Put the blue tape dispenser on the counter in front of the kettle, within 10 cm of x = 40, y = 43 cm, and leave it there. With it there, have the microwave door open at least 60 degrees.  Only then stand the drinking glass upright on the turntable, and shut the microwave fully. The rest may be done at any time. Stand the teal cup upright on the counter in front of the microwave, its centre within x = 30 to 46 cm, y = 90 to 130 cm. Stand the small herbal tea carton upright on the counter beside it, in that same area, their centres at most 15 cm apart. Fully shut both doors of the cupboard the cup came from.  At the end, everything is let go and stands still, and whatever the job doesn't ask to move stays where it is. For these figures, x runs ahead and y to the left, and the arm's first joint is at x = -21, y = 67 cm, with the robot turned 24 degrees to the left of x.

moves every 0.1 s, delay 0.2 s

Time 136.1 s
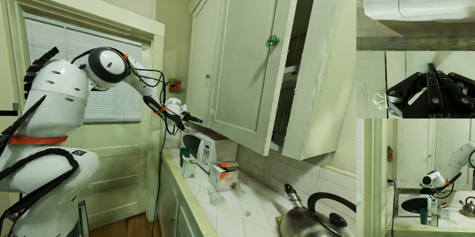C507 R550529455593525526473501596000e428475350

R505504505
R505502503
R506501502
R506500501
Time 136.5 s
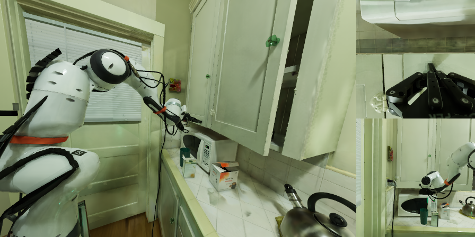C507 R549531457593526526473500596000e428475351

R506500501
R496500490
R485500479
R481500475
R478499461
R476498451500502501500
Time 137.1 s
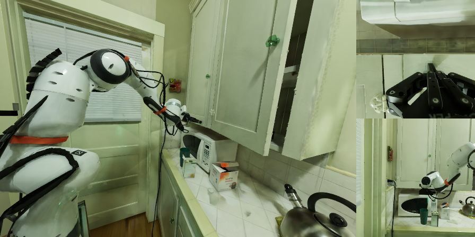C507 R549531457593526526473501596000e428475350

R475499443501503501500
R477500450501502502500
R483501449501503502500
R489502447501503502500
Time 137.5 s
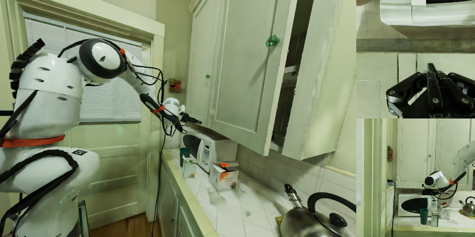C507 R546531447594526524475502597000e427471342

R494502443500504502500
R494503452500503501500
R495503451500503501500
R495503450499503501500
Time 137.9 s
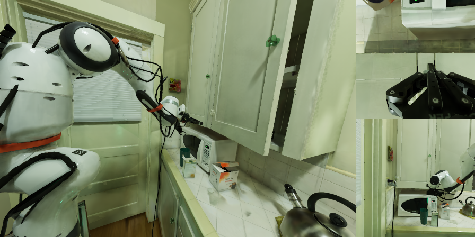C507 R546530436594527521478501597000e427468332

R497503446499503502500
R496503454499502502500
R496503452499502502500
R496503451498503501500
